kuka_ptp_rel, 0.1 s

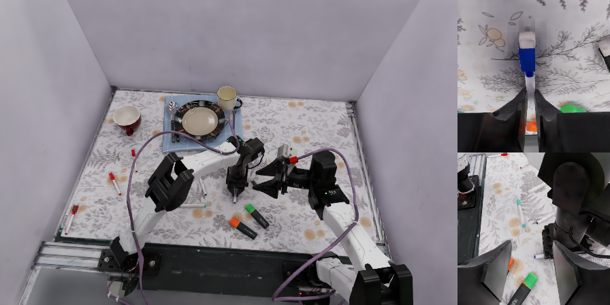R joints 12 63 36 8 -68 -12, 233 -96 211, 15 98 -14, 98 -17 -8, 48. L joints -48 135 111 -67 1 -45, 269 -33 13, -1 -1 -100, -4 -100 1, 8. Camera -132 -20 943, 53 2 -85, 7 -100 1

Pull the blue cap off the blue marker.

R: GRIP(48.6)
L: PTP_REL {A1 -0.01, A2 -0.35, A3 1.85, A4 -1.89, A5 0.10, A6 0.00}
L: GRIP(0.0)
